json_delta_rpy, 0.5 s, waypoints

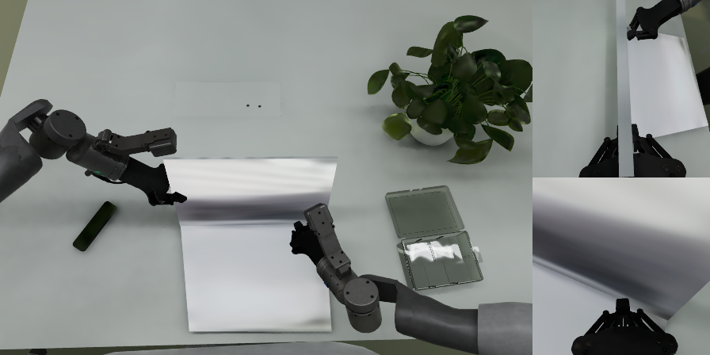R 343 -88 42, 70 36 -62, 46 -89 0, 0. L 382 163 138, -16 -69 -71, -96 -6 28, 10. Camera 147 3 858, 36 -2 -93, 0 -100 2

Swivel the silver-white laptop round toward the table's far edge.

{"right": {"position": {"x": 20.5, "y": -0.3, "z": 6.0}, "rotation": {"roll": -0.4, "pitch": 0.2, "yaw": 1.5}}, "left": {"position": {"x": -4.2, "y": -0.8, "z": 2.5}, "rotation": {"roll": -1.0, "pitch": -0.3, "yaw": 4.2}, "grip": 0.00}}
